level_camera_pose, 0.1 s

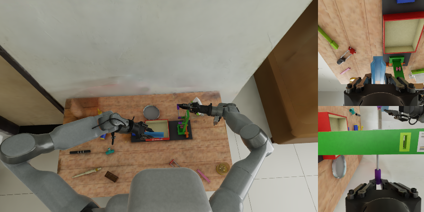R 125 1096 545, -97 8 21, -9 -100 0, 13. L -28 1069 352, 67 74 0, -1 0 100, 30. Camera 1272, 0 90 44, 100 0 0
R531774386403508521491400500013 L493767338567574500499500600030

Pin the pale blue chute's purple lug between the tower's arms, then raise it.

R531774386403508521492400500000 L495766340567574501499500600000
